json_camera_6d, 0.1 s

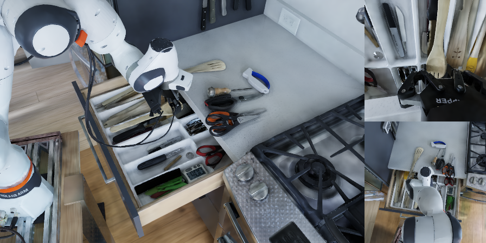R -43 -59 1211, 6 51 86, -47 -75 47, 65. Camera 798, 0 -66 -75
{"arm": {"position": [-0.043, -0.059, 1.211], "rotation": [-0.881, 0.431, -0.195, -0.469, -0.745, 0.473], "gripper": 0.065}}

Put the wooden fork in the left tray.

{"arm": {"position": [-0.045, -0.053, 1.217], "rotation": [-0.866, 0.489, -0.102, -0.473, -0.736, 0.485], "gripper": 0.024}}
